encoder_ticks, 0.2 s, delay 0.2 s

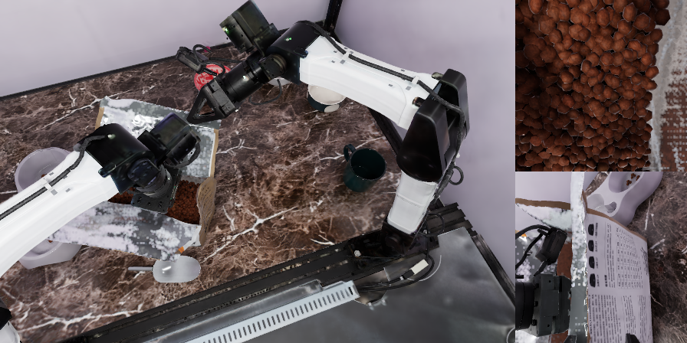R joints 36 105 96 -42 -47 9, 321 -47 260, -4 85 -52, 65 -38 -66, 31. L joints -61 116 108 -75 -11 -118, 236 55 154, 22 -2 -98, 84 -51 20, 25. Camera -72 -34 790, 41 -15 -90, -32 -95 1
2452,3237,3141,1574,1508,2146,31,1360,3364,3272,1199,1920,700,25

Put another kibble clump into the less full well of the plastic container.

2452,3237,3141,1574,1508,2146,31,1340,3397,3284,1214,1930,690,25
